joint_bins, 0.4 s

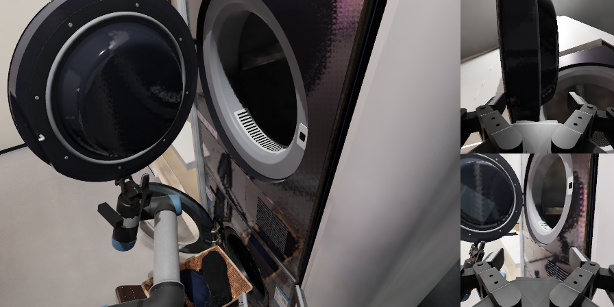R joints -110 -114 80 -153 -124 -4, 122 77 1190, 81 58 9, 59 -81 0, 85. L joints -141 -76 79 -263 -108 -49, 303 570 1103, 33 -13 93, -20 -98 -7, 79. Camera -127 11 1735, 65 37 -66, 49 -87 -1

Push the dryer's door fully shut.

128 128 128 128 128 128 255 123 119 138 128 121 148 255
